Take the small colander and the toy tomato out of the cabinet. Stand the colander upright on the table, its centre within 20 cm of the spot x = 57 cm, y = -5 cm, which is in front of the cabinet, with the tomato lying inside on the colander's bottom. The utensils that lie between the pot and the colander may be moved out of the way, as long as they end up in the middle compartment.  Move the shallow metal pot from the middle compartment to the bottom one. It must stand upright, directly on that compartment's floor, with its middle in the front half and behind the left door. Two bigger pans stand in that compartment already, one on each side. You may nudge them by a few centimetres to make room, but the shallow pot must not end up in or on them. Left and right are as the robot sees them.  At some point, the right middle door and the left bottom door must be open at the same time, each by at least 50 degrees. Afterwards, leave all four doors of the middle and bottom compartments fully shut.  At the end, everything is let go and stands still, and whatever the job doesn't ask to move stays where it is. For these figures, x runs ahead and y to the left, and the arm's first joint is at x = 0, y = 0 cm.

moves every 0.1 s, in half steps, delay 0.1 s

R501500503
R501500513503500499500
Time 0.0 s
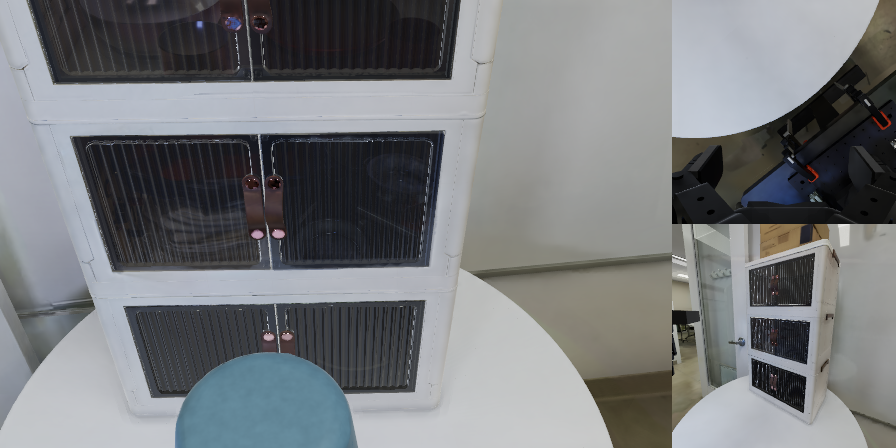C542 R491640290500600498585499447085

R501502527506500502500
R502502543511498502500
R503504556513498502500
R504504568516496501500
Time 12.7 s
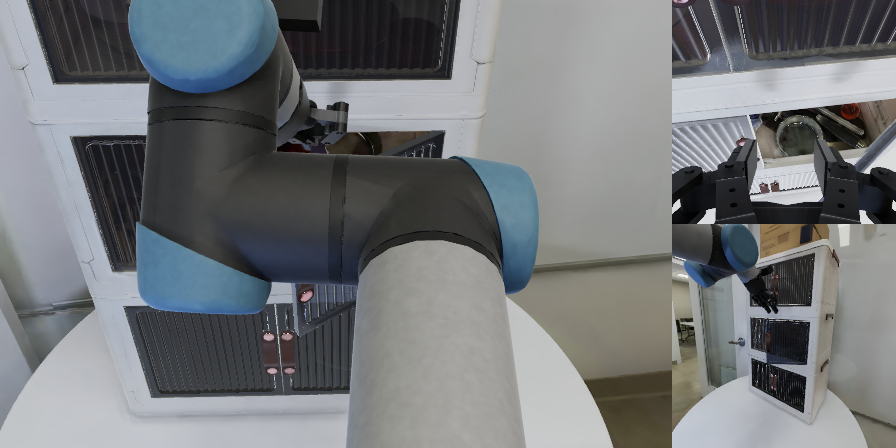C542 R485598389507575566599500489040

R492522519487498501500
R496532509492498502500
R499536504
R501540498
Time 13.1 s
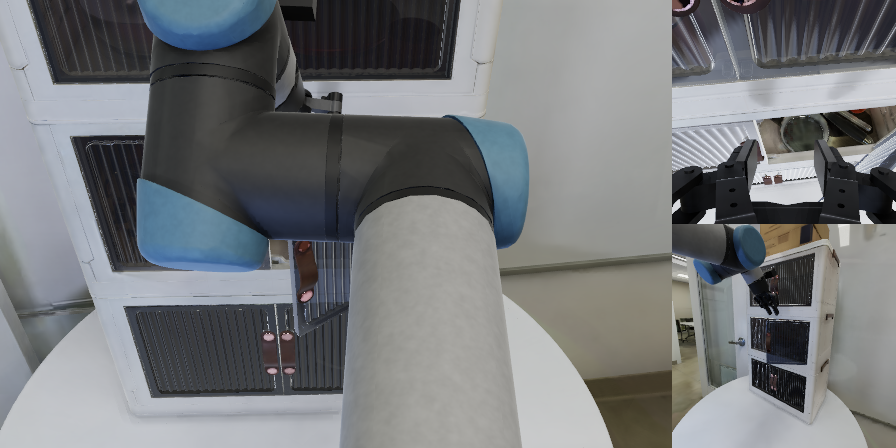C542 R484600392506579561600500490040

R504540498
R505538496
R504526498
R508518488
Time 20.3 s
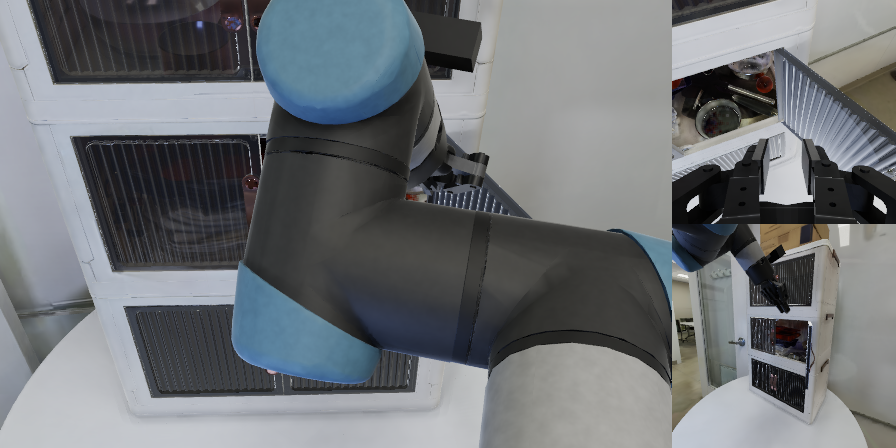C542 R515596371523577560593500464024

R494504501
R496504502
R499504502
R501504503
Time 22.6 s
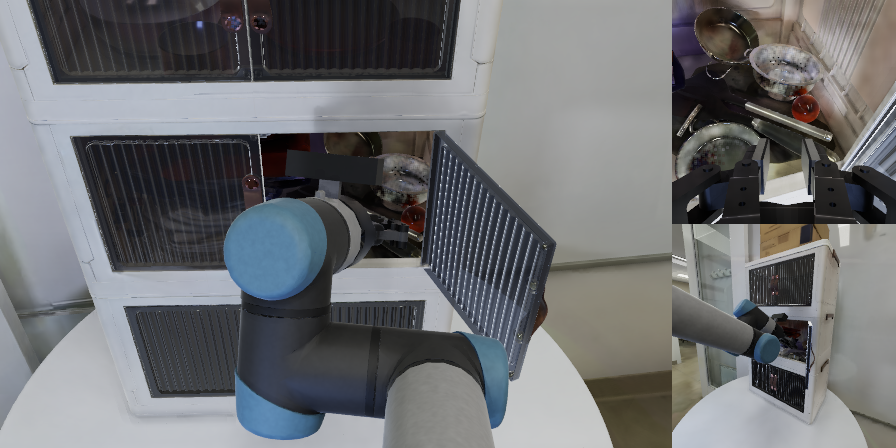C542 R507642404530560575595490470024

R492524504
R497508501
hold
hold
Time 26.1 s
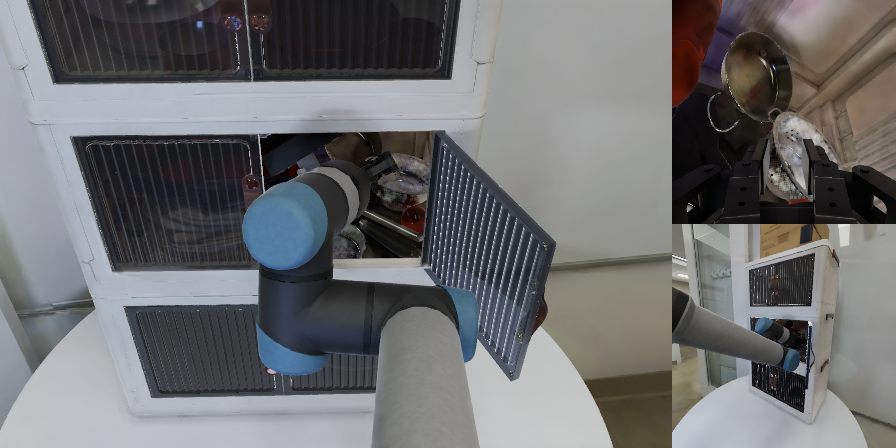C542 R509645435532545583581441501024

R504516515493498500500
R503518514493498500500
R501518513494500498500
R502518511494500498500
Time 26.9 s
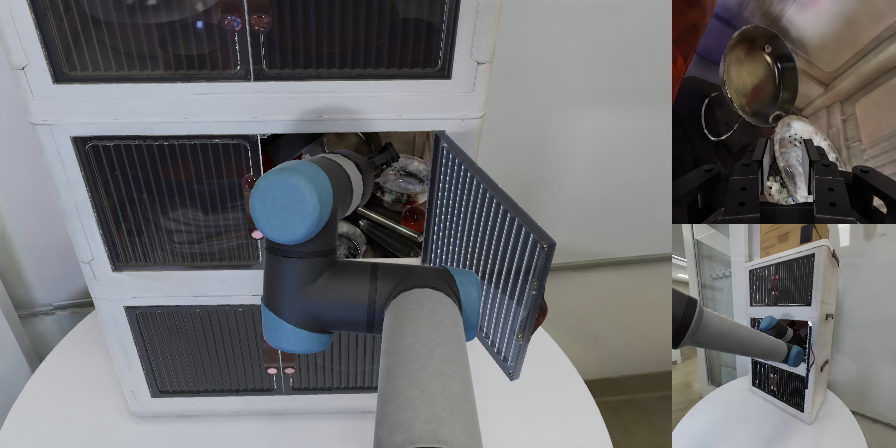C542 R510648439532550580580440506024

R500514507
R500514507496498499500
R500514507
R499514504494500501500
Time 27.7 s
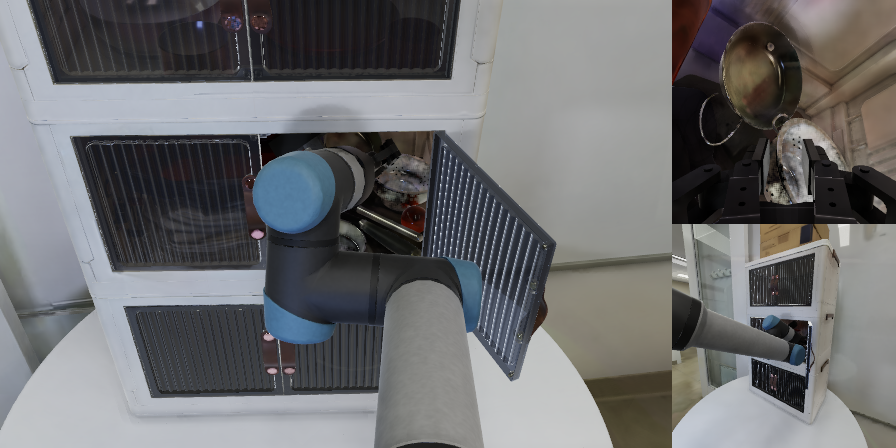C542 R510649441531553579580441508024

R499514504
R499516504
R498514506496498499500
R500514507
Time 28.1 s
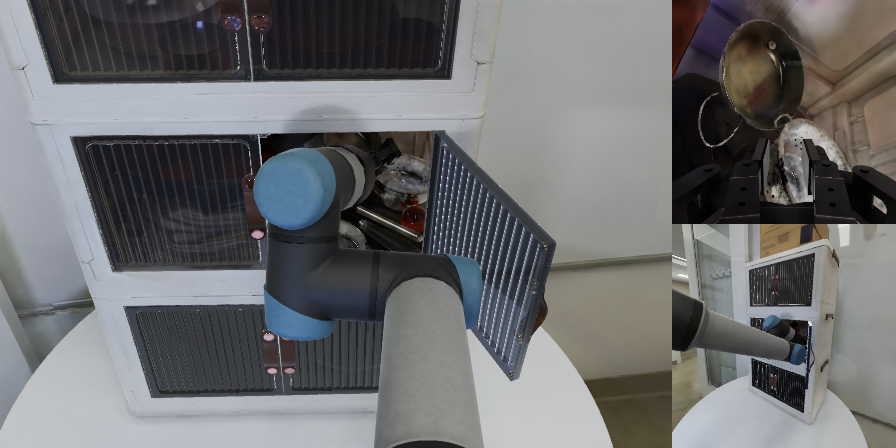C542 R510649441531554578580441509024

R499512504
R501512503
R499510502
R499510502500500500476
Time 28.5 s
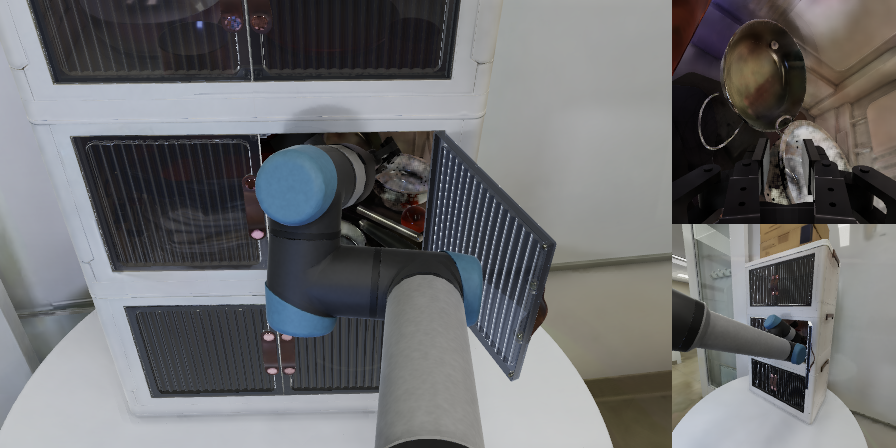C542 R510650442531555578580440510024

R499510502500500500476
R500508500500500500477
R500506500498500499492
R500504500498500499495
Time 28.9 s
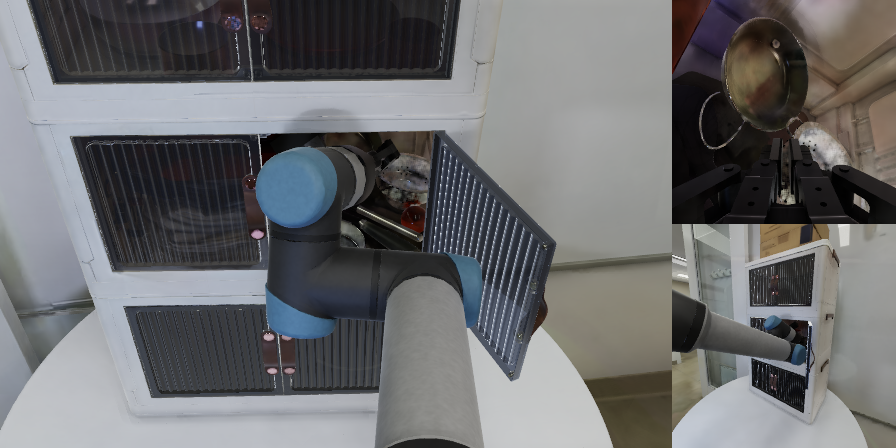C542 R510650442531555578580440510005

R500504500500500500495
R498502499500500500495
hold
hold
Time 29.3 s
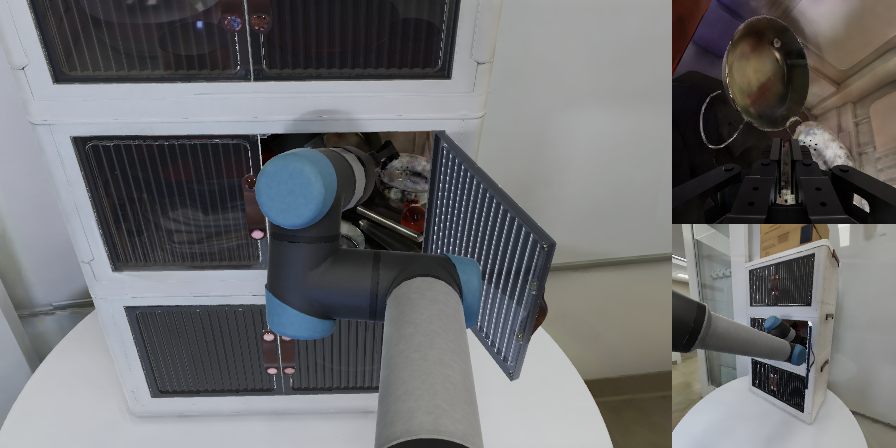C542 R510651442531555578579440510005

hold
hold
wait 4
R500502500499500502515
R500502500499500502515
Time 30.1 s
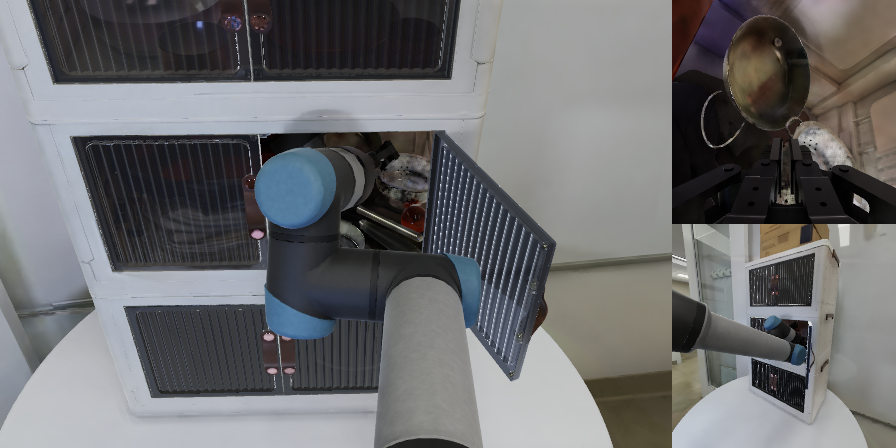C542 R510651442531555578579440510005

R500500500500500500515
R502498501500500500505
hold
hold
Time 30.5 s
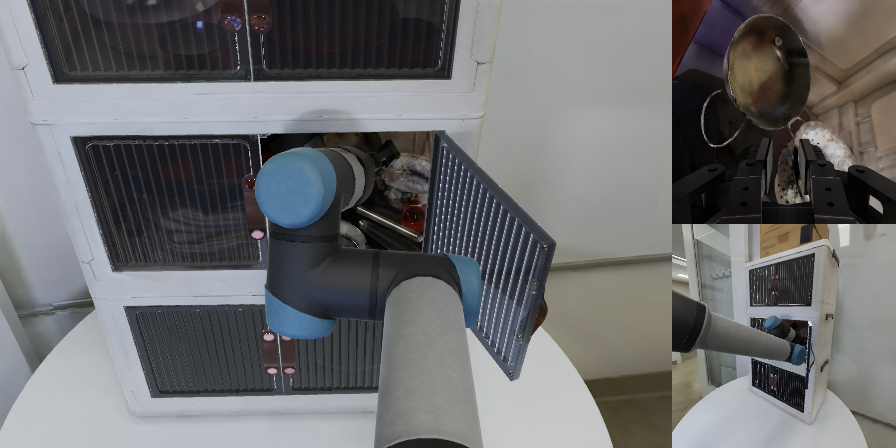C542 R510651442531555577580440511020

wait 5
R501500498
R501502498
R502504497498502499500
R502504497
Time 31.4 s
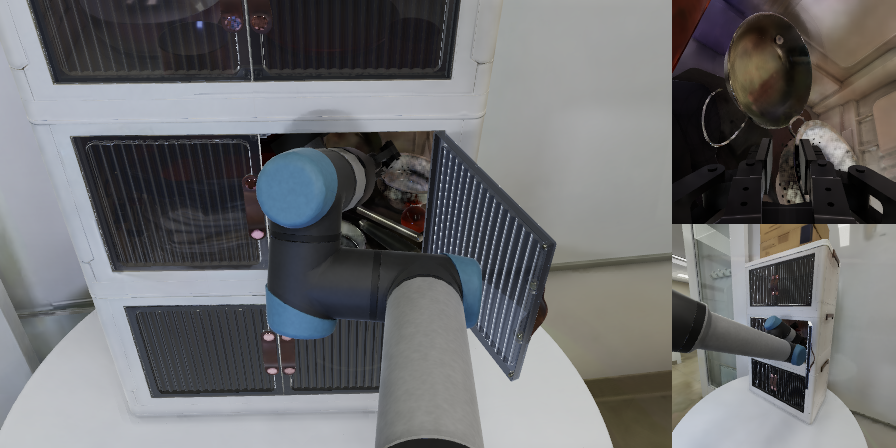C542 R510651442531556577580441511020

R502506497
R499504497
R499506497498500499500
R499506497
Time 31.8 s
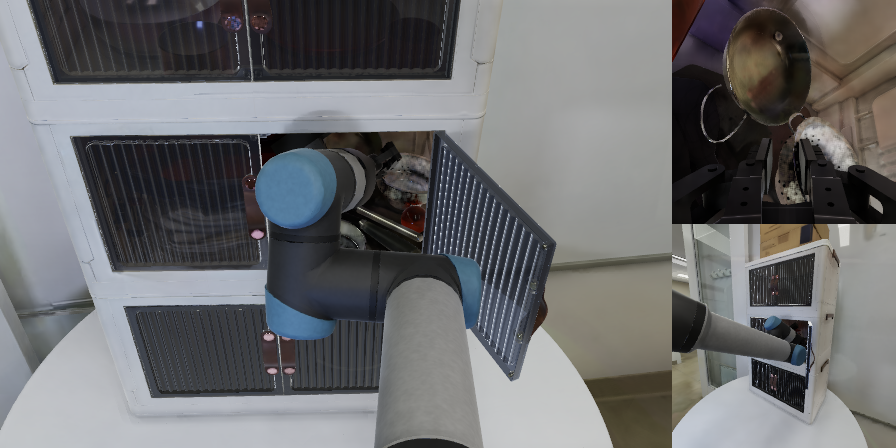C542 R511652442532556577579440510020

R499504497
hold
hold
hold
hold
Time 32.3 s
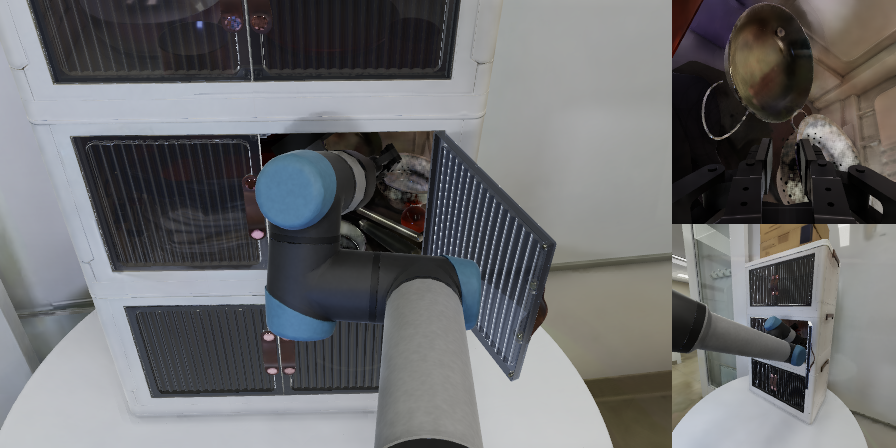C542 R511653441532556576579440511020

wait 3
R500498500500500500480
R500498500500500500480
R500498500500500500481
R500498500500500500494
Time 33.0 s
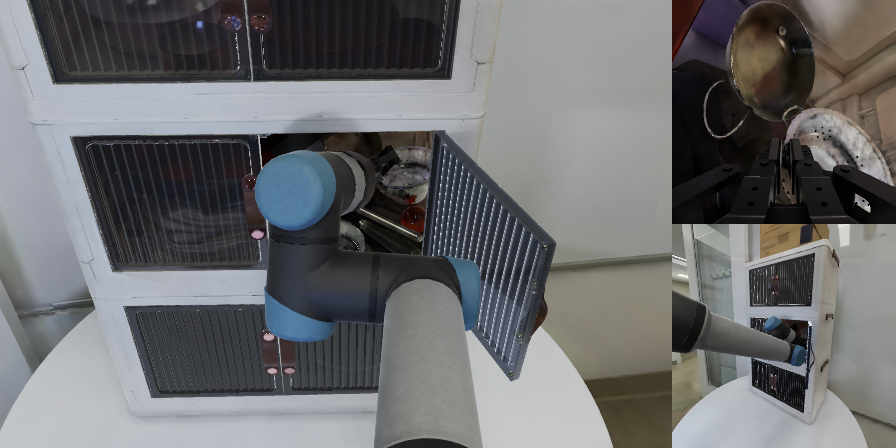C542 R511653441532556576579440511006

R500498500500500500494
R500498500500500500494
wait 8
R491482496514494500494
R482464490529490503494
R478452473539490507494
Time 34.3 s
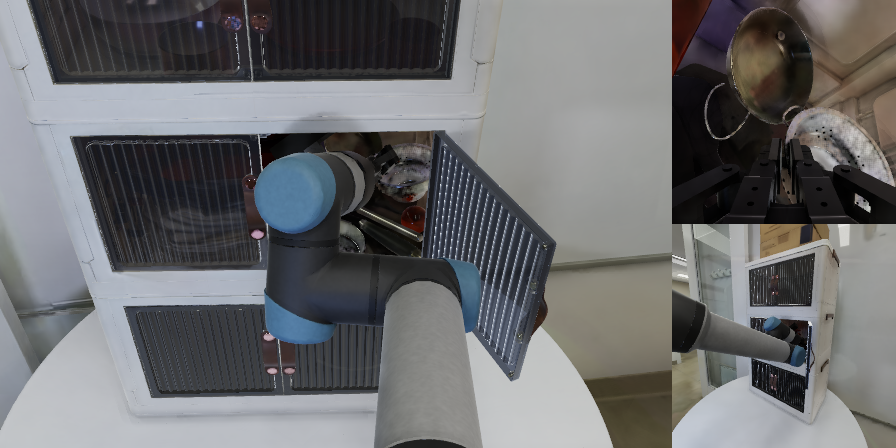C542 R510651441531553579579440509006

R479450459537496510494
R480446433536504515494
R480444419536512518494
R487466441523510513494
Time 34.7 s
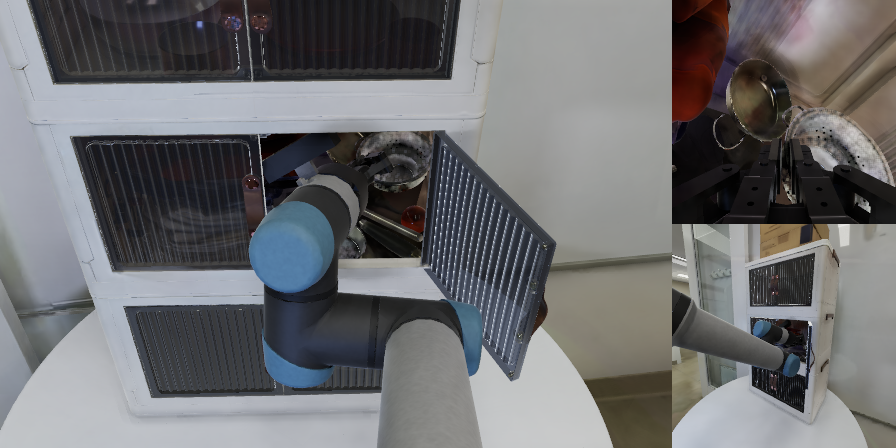C542 R506641432527534590583444496006

R494486474509504504494
hold
hold
R502504501
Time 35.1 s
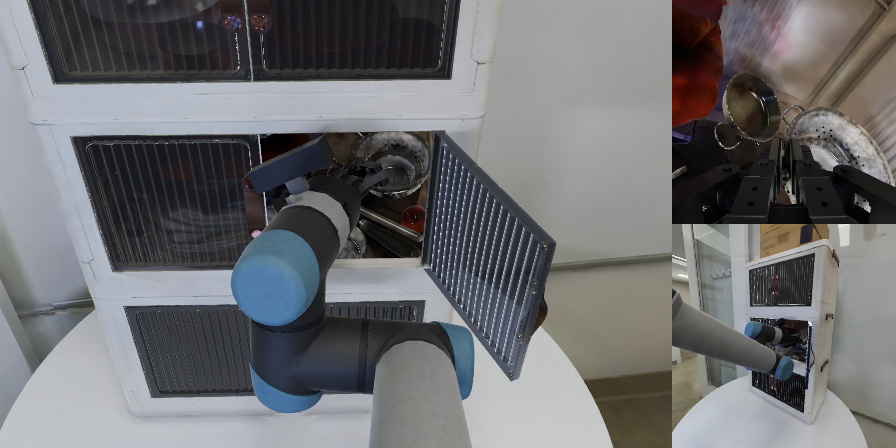C542 R504637427528528592585448490006

R502504501
R500504500
R501504498
R502504501
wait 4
R498500489501500503494
R487496459500498507494
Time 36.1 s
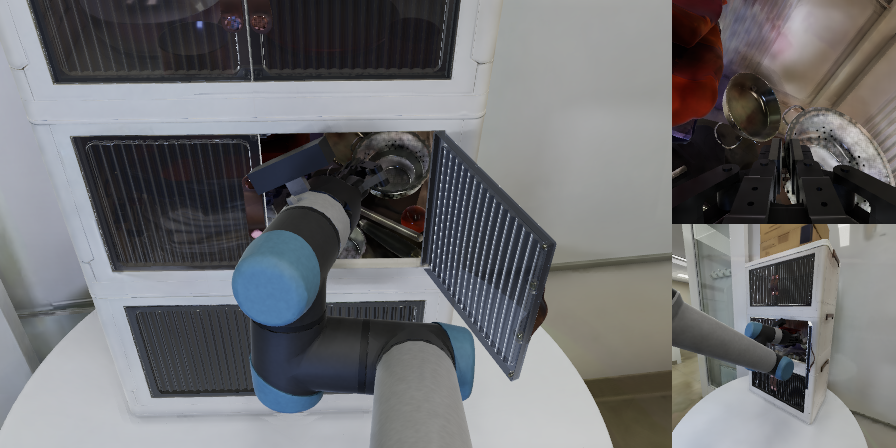C542 R504638427528528592585448490006

R474490417499494512494
R461484379499492516494
R455484353498490518494
R451490341498490518494
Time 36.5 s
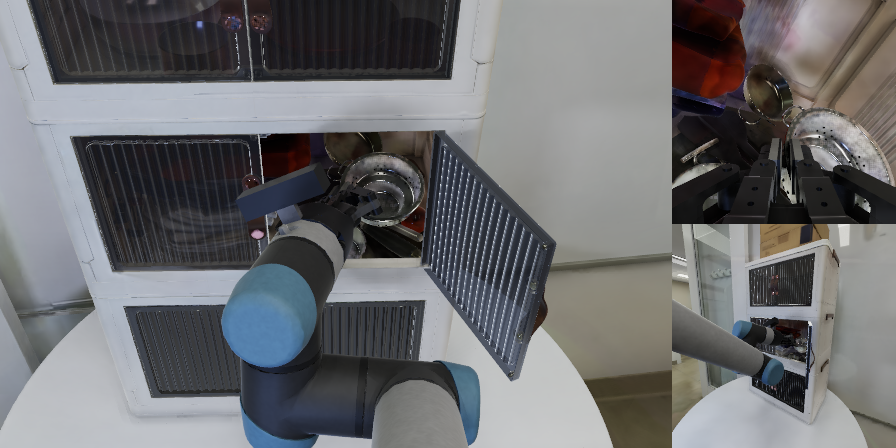C542 R499637411523531592589454494006

R453494342498490518494
R460498366500492514494
R475498413500496510494
R488498460
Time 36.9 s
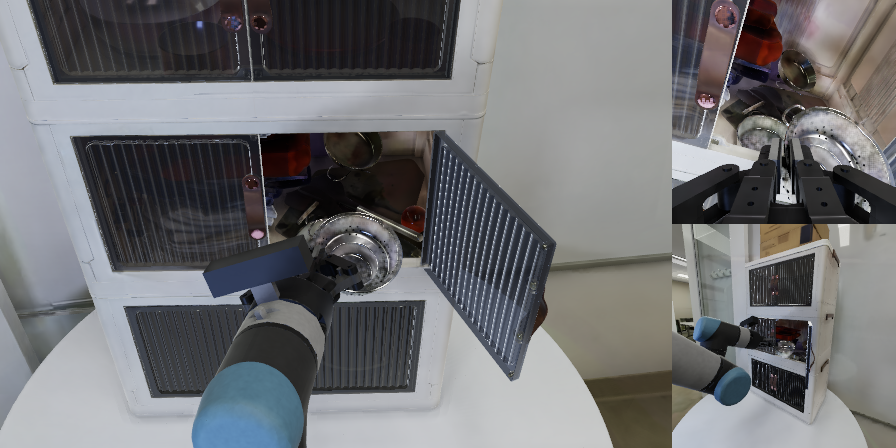C542 R491637385514535593593464500006

R498498489
R499498497
hold
R498496499
R498496499
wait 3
R499522502497500501494
R498580506489506505494
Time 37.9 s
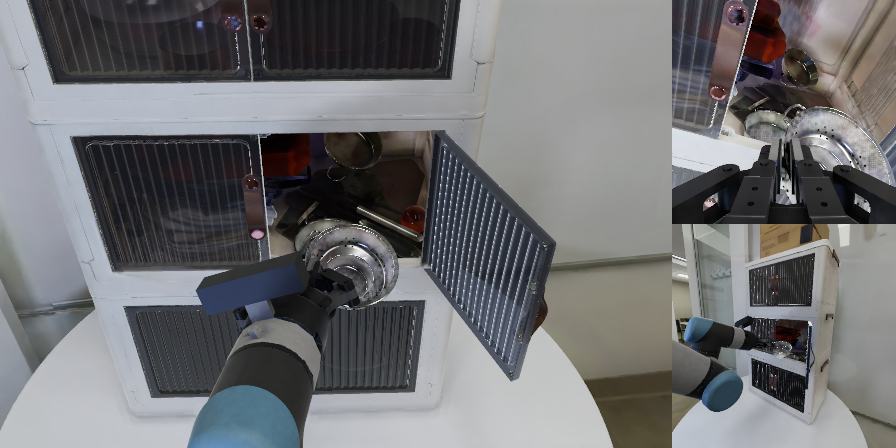C542 R491637382513535593594465500006

R494662508478514507494
R491734499471520507494
R487774479468524505494
R486780457466524504494
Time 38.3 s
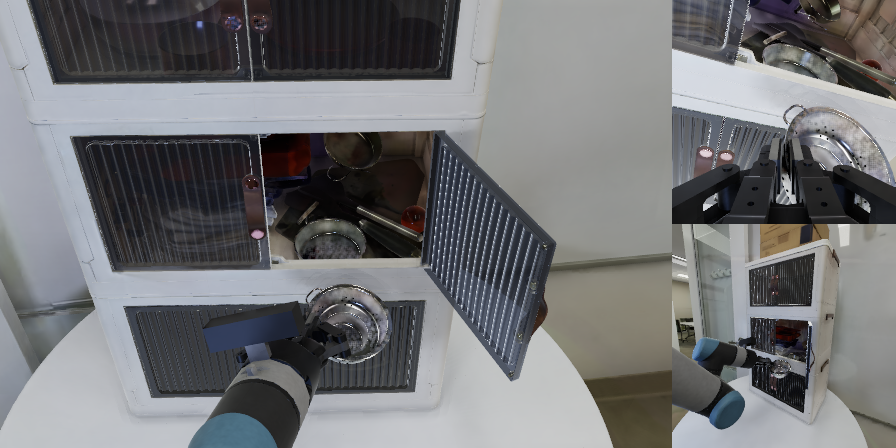C542 R490667382520547586595468496006

R486756442468524500494
R491706438474518499494
R494634452484512499494
R498564474493504500494
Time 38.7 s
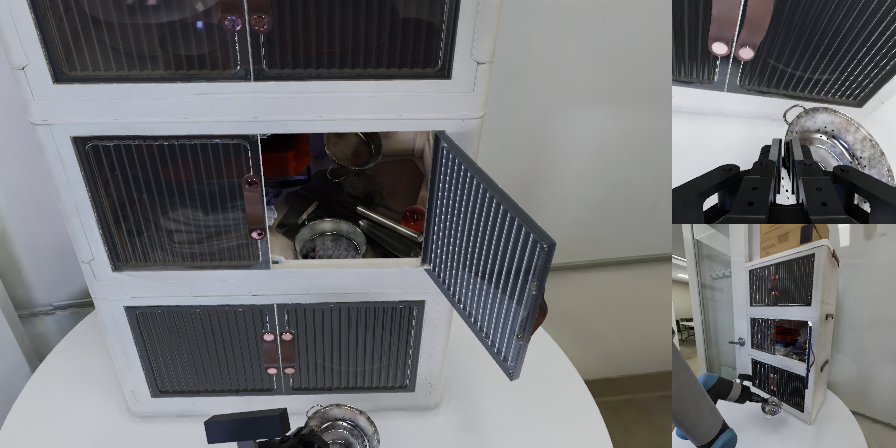C542 R488709373531561573594467488006

R497520493
R499506497
R501506498
R501506498
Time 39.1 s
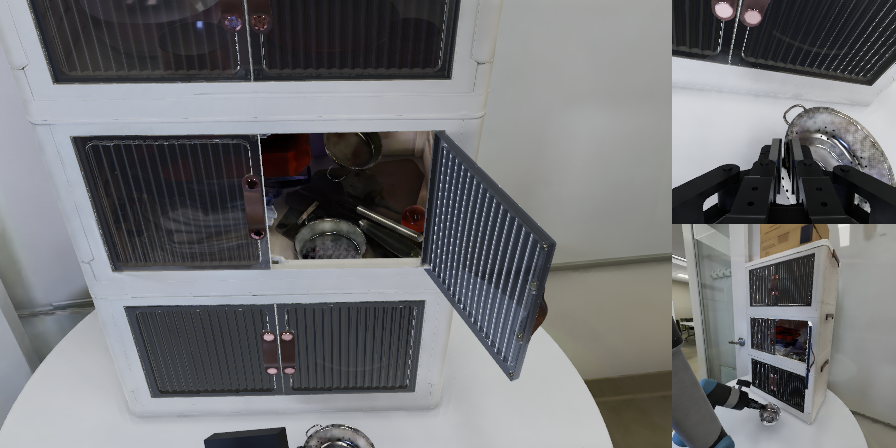C542 R487713371531562572594467488006

R500504500
hold
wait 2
R499514502501504503494
R501526503503508507494
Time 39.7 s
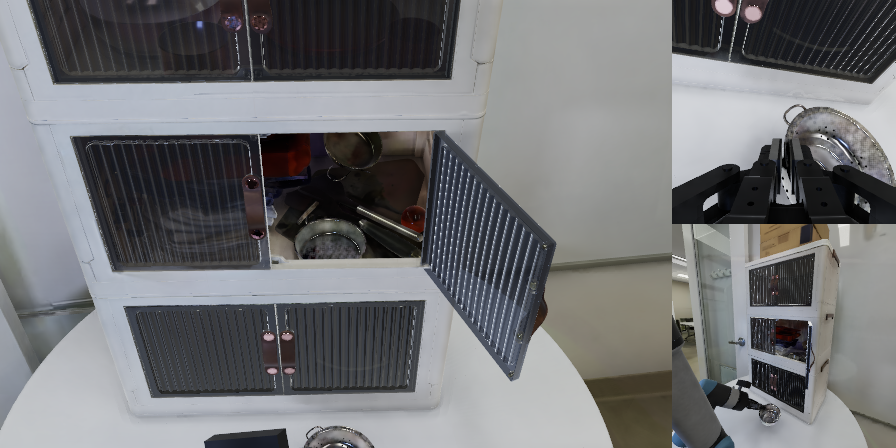C542 R487714371531563571594467488006

R501534503505510511494
R501524503504508508494
R499518502502504504494
R499512502
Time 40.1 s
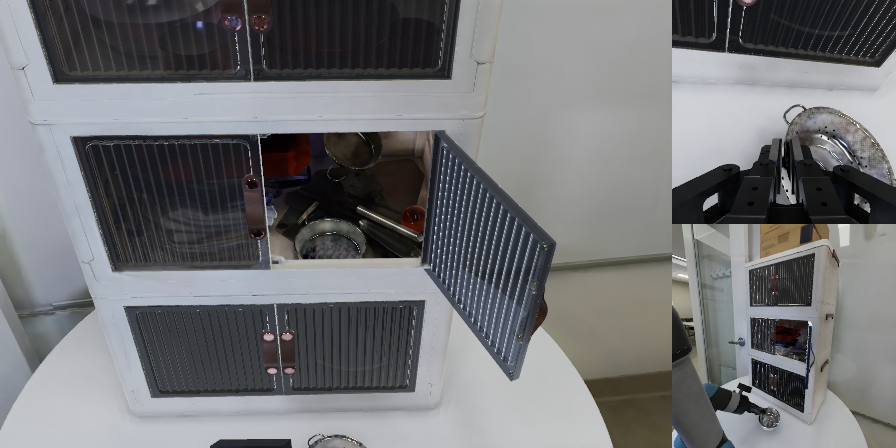C542 R487719371532563571594472483006

R500508500
hold
R500498500502500501520
R500500500500500500520
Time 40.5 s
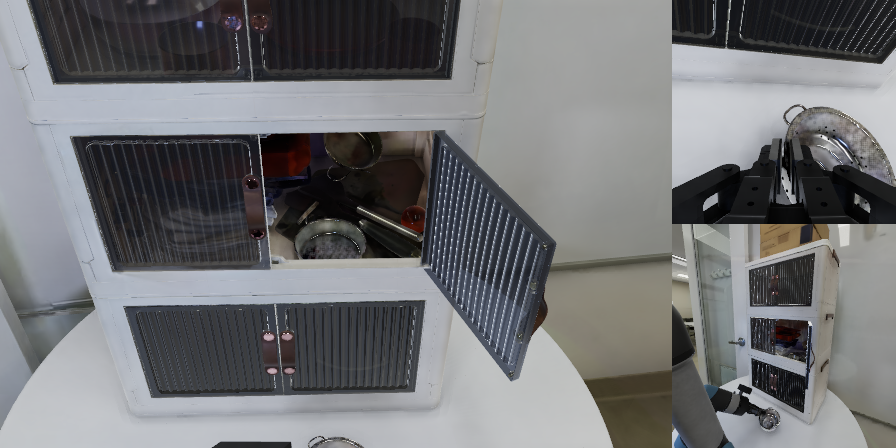C542 R487720371532562571594472482006

R500500500500500500520
R500502500500500500510
hold
hold
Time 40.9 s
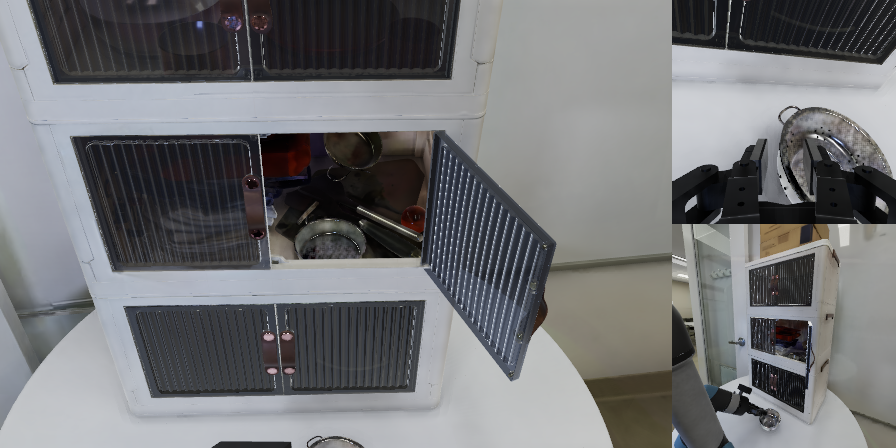C542 R487720371532562571594472482026

hold
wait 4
R491472506502500501500
R482446512506502502500
R470434526522506503500
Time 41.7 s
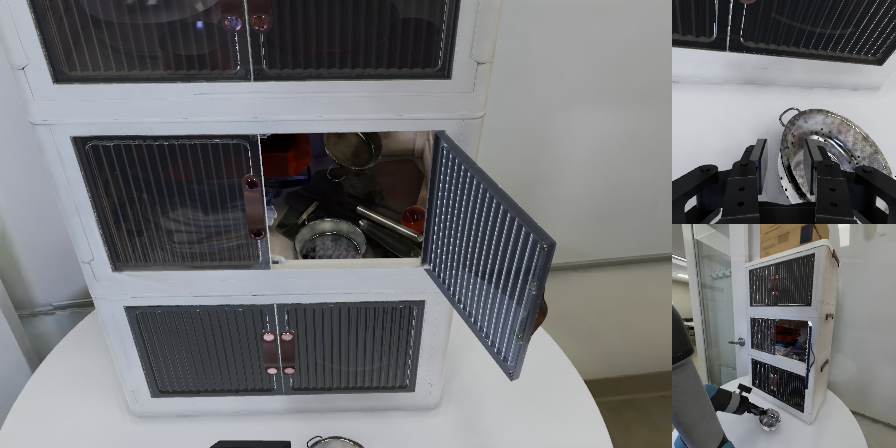C542 R487718372532562572594473482026

R465446537535510505500
R462456542543512508507
R462458542542512509507
R463460540543512508510
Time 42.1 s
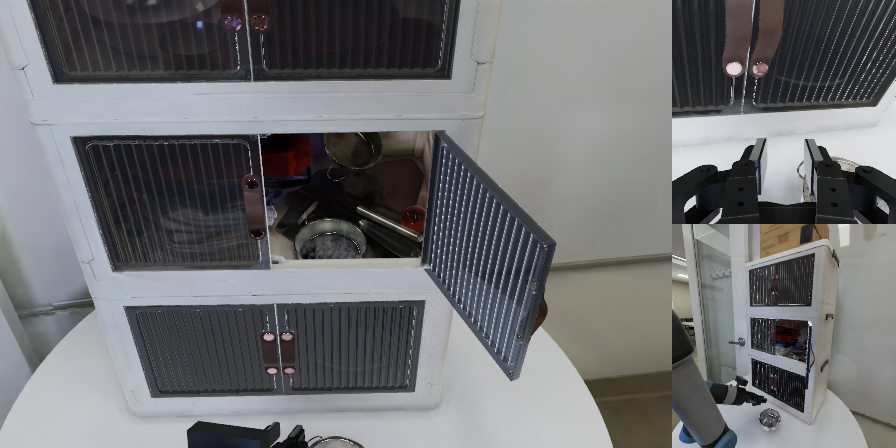C542 R481708378534547581594481471030

R463462540543512508500
R464464538542512507506
R464464538540512508500
R475474526528508505500
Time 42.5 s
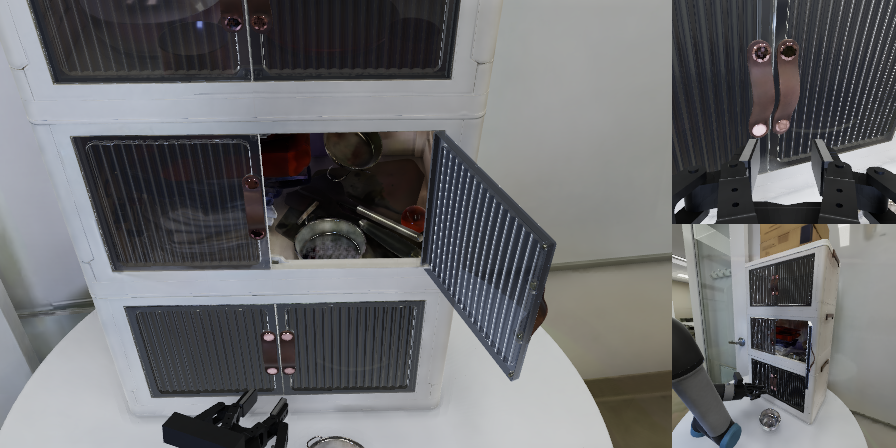C542 R474701385539526588592495461038

R487488513515504503500
R496498502
hold
hold
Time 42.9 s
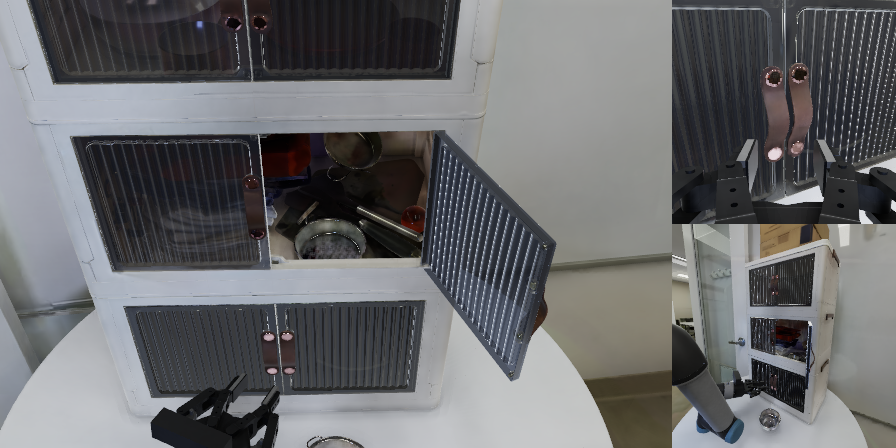C542 R472699388541518589591500458039

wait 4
R507496507
R516494516
R522492525
R515492517
R511494520
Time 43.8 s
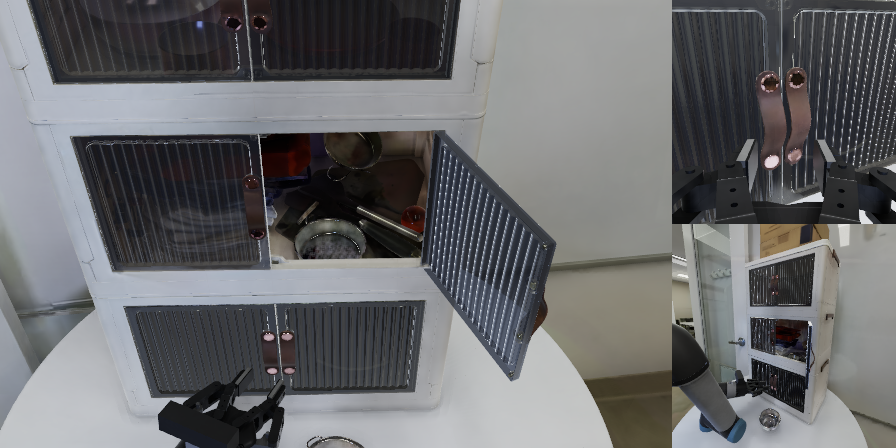C542 R474699390541518589591500458039

R510496524
R509496523
R506498519
R506500519
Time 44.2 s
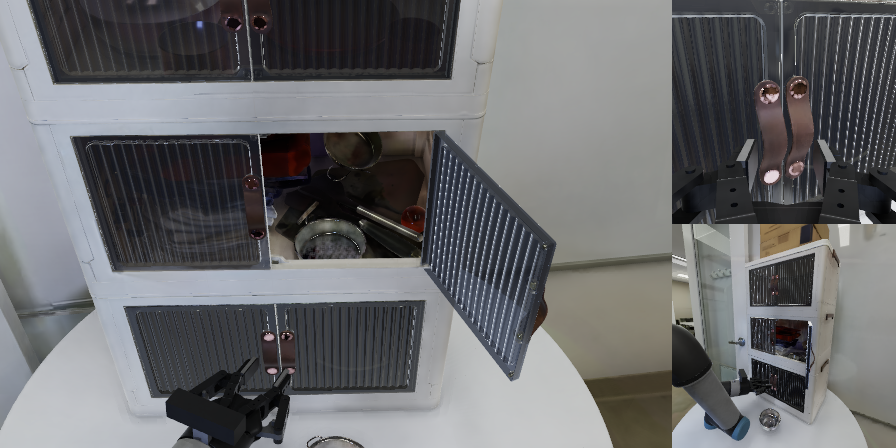C542 R475698394541518589591500458039

R511500515
R514500507
R514500500
R514500500
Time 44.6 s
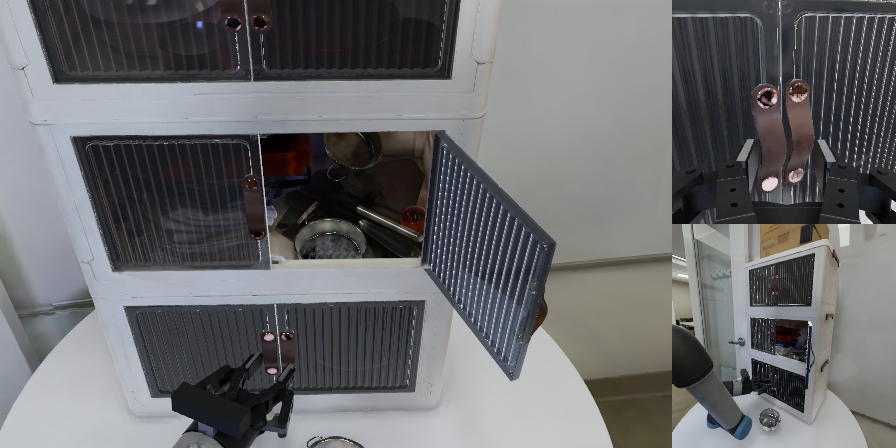C542 R477698396541518589591500458039

R513498492497504501500
R511498483494508501500
R509498472493512503500
R507498468493514503500
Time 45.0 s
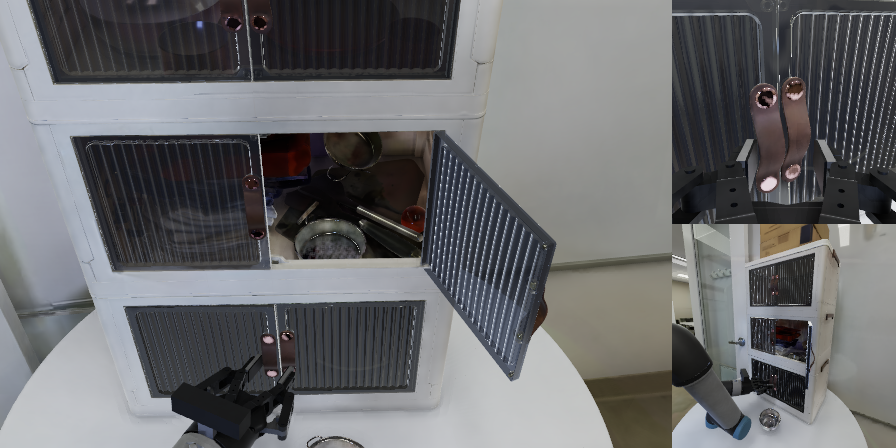C542 R477698394542520588590500457039

R506498466492516504500
R506498466492516504500
R507498476495510504500
R507498476496510502500
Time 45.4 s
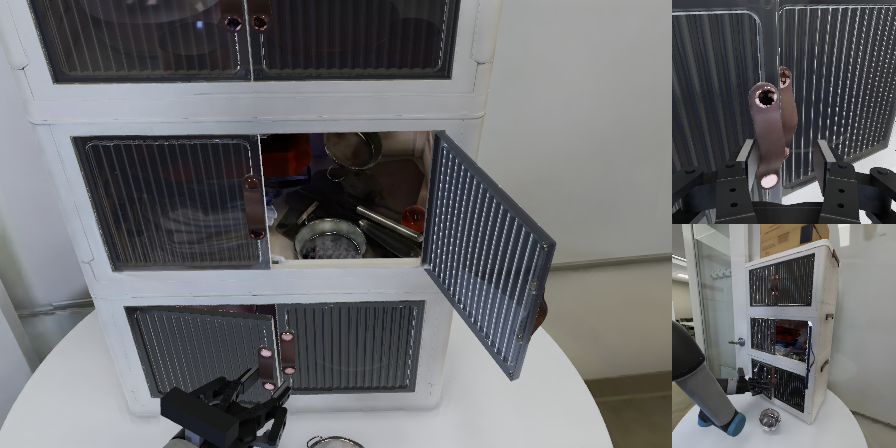C542 R476698389548525584587501450039

R504498473493512503500
R502496465492516504500
R502496465492516504500
R499496466493516503500
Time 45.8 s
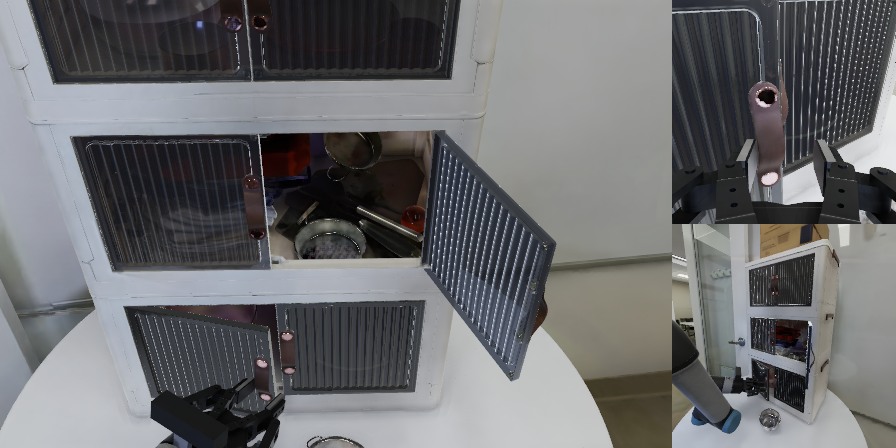C542 R474698384553529580583501445039

R501496467493516503500
R498496467493516503500
R498496467494514505500
R495496468494516505500
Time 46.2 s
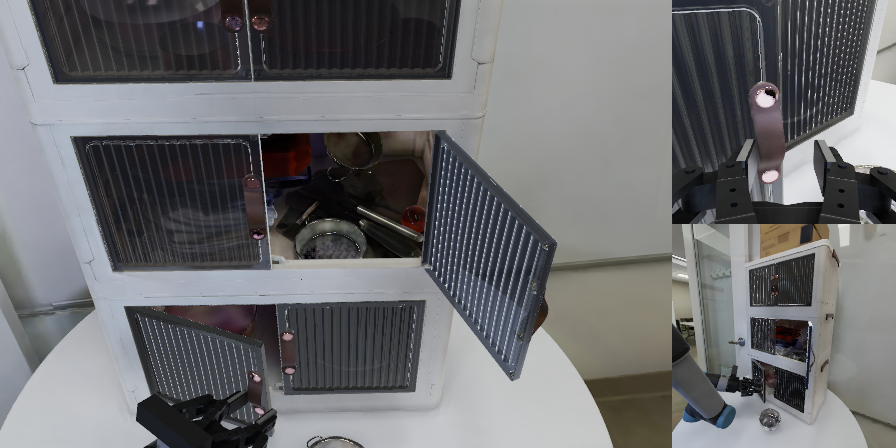C542 R472698379558534574579500438039

R495496468494516505500
R494496467492516504500
R494496467493514503500
R493496468495514504500
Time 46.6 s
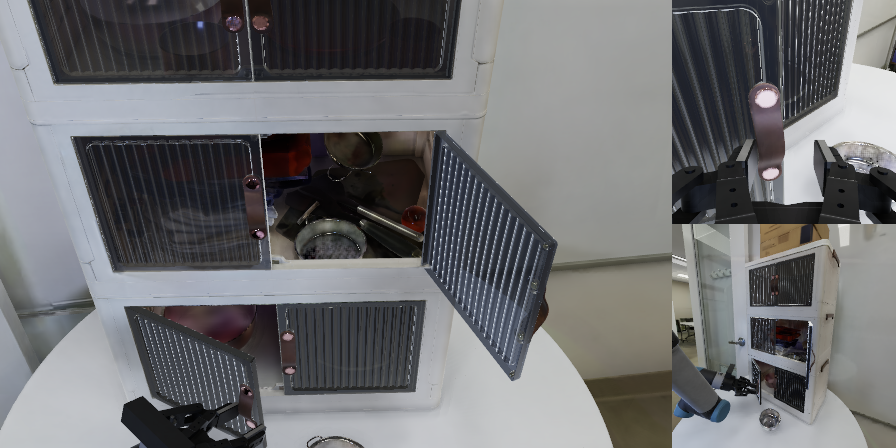C542 R469698374562539568573501432039

R491498470495514504500
R490498472495514504500
R492498476495512504500
R487496479497506501500
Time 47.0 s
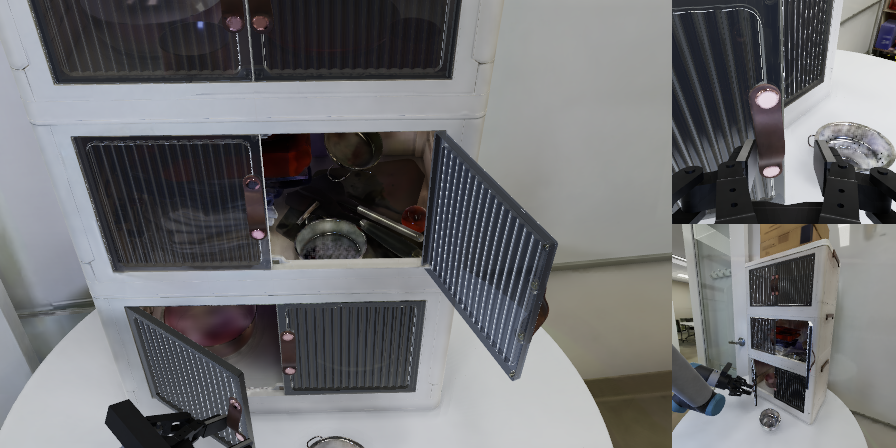C542 R466698369566543562568501427039

R484496482
R478496483
R479496485
R481478489496484502500
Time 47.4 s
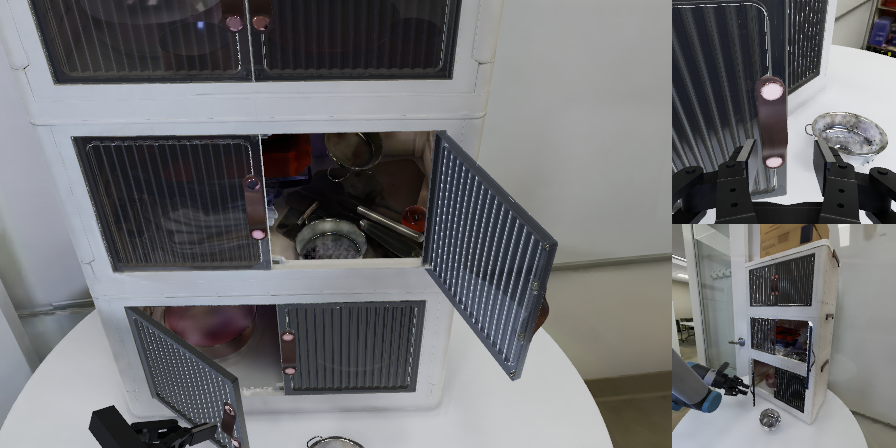C542 R462699366567544560567500426039

R483460496496468502500
R488450499495456504500
R492450502498456503500
R496444502495456504500
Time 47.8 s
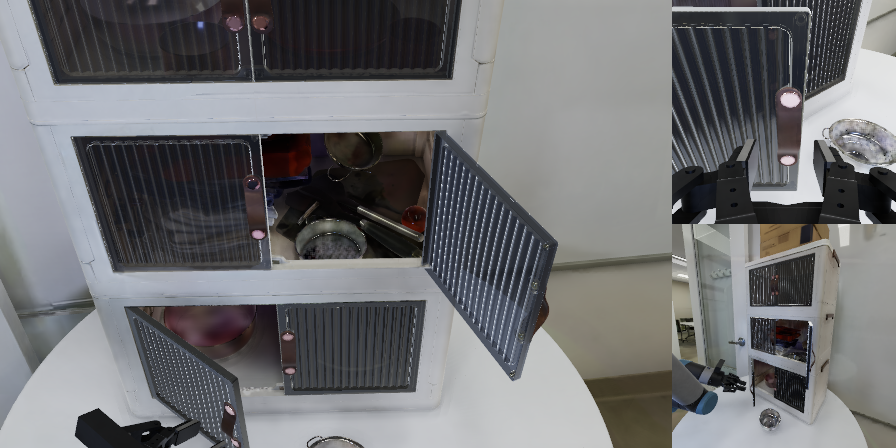C542 R459693366553547571580499440039

R498438503493456503500
R505428506487462505500
R512420508483466508500
R518406510477468509500
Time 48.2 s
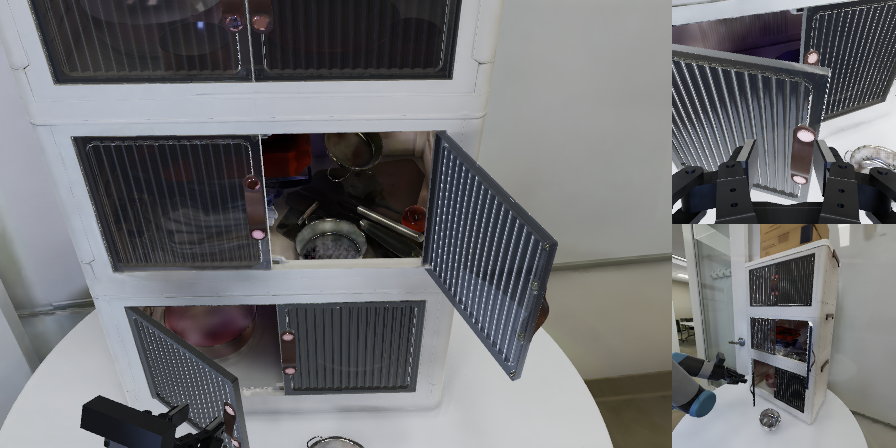C542 R458682367532553579593499463039

R520400509474466509500
R515432506484480506500
R509470501493492503500
hold
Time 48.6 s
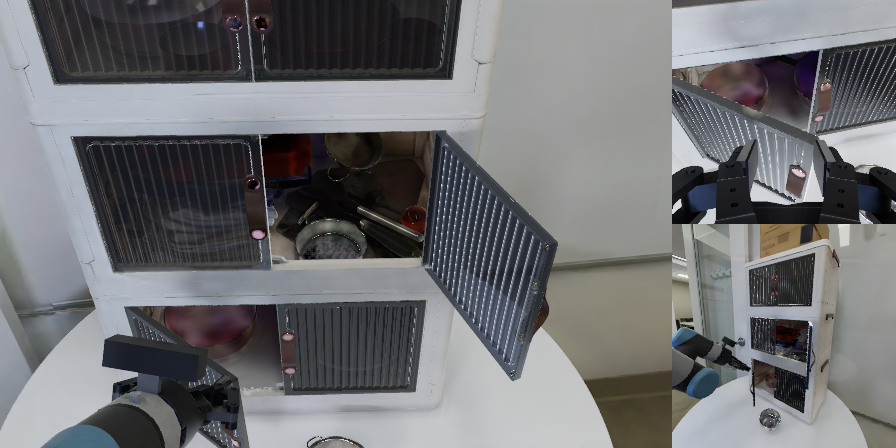C542 R461668368516564575598500479039

R503496499
R501496498
R503496499
hold
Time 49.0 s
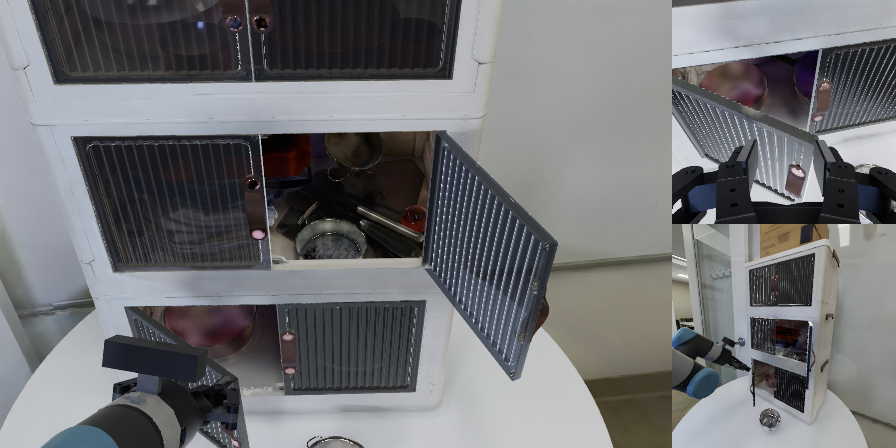C542 R461668368516564575598500479039

hold
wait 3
R505498511497498501500
R511496520494498501500
R515494527492498502500
